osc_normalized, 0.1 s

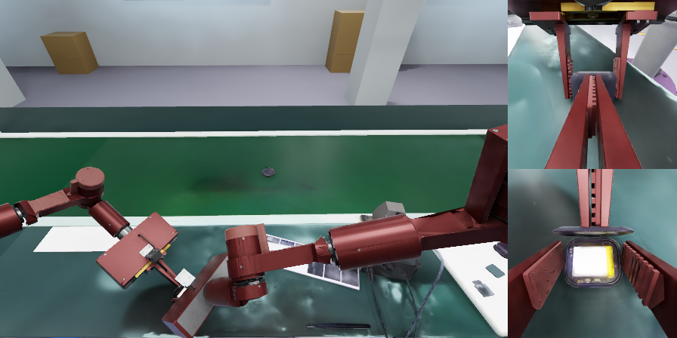R 519 170 16, 33 55 -77, 86 -52 0, 49. L 533 192 42, -46 -75 -47, -85 52 -1, 0. Base. Camera 255 0 611, 78 1 -63, 1 -100 0

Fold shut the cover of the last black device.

[0.000, 0.000, 0.000, 0.000, 0.000, 0.000, 0.87, -0.005, -0.006, -0.002, -0.005, -0.001, -0.002, 1.00, 0.000, 0.000, 0.000]
